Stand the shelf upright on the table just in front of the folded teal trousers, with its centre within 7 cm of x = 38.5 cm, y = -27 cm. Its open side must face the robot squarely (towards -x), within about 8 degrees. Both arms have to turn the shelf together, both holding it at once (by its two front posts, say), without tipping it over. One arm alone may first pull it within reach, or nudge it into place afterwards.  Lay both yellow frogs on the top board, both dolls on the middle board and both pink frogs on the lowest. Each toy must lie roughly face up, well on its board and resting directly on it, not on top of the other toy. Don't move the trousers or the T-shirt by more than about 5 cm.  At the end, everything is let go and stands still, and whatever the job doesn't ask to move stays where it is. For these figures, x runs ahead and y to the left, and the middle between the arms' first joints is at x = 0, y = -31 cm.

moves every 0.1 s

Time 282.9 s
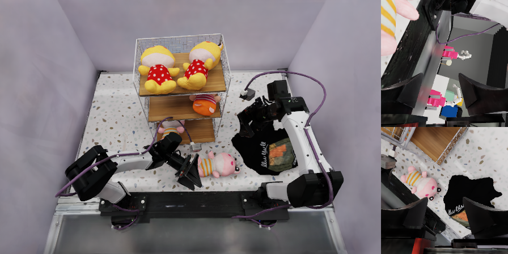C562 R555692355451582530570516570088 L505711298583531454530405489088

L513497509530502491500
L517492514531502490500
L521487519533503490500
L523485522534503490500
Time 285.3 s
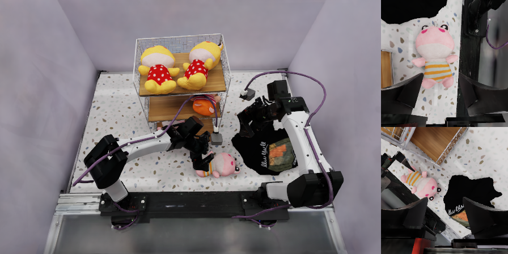C562 R555692355451582530570516570088 L516720328572567484507469405088

L506500507507502501500
L506497506506502500500
L507495505505502500500
L507495505505502500500
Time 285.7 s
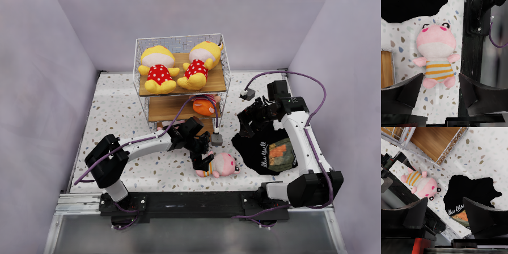C562 R555692355451582530570516570088 L516721328571569484507471405088

L507495505504501500500
L507495505504501500500
L506496504504501500500
L503498502
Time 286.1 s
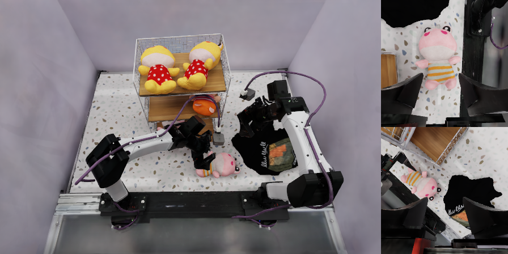C562 R555692355451582530570516570088 L517720329571569486506474404088

hold
hold
hold
hold
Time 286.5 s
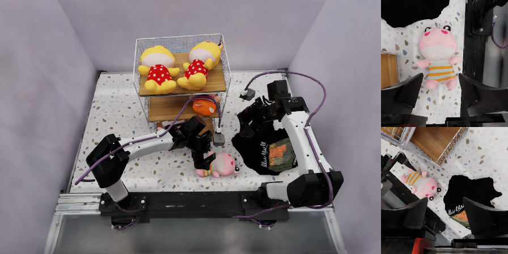C562 R555692355451582530570516570088 L517720329570570486506475403088

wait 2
L502506498503500501500
L503512495507500504500
L505521492511500506500
L505529492514499507500
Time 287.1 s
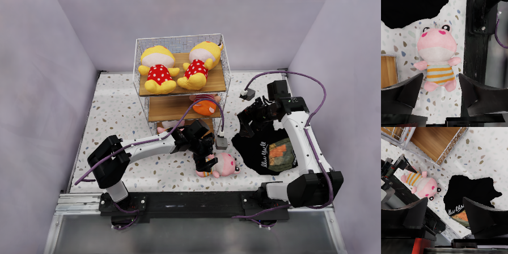C562 R555692355451582530570516570088 L519722327568573490505481402088

L501535495511498505500
L495539499507497504500
L493536502504497503500
L495529503503497501500
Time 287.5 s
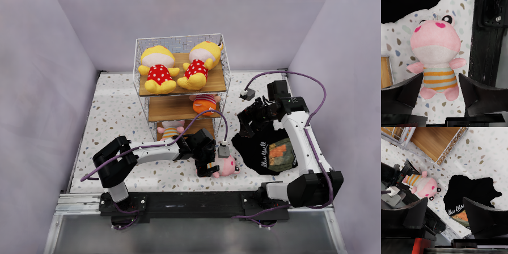C562 R555692355451582530570516570088 L520731326564577495506488401088

L497522501
L497519499
L497518498
L496516497
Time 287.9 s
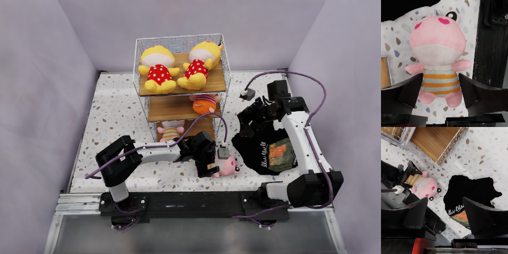C562 R555692355451582530570516570088 L520734326565576497507490401088

L495516496
L495517496
L494515496
L494515496
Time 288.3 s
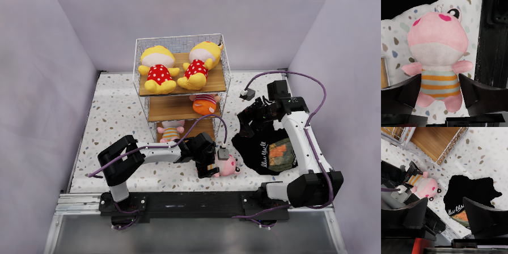C562 R555692355451582530570516570088 L520736326565576497507491401088

L494513496
L494511496499499501460
L493511496499499501460
L493510495499499501460
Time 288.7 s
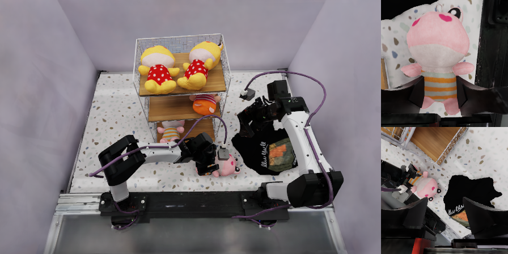C562 R555692355451582530570516570088 L521737327565576497507491401062

L493510495499499501460
L493510495499499501460
L493509496498499501460
L493507496
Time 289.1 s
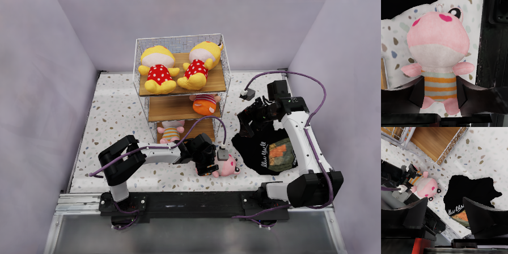C562 R555692355451582530570516570088 L521737327566575498507492401062

L493507496498500502490
L493508496498500503490
L493508496498500503490
L493508496498500503490
L493508496498500503490
L493508496498500503490
L493508495498500503490
L493494496498499503490
L493481496498499503490
L492468494500495503490
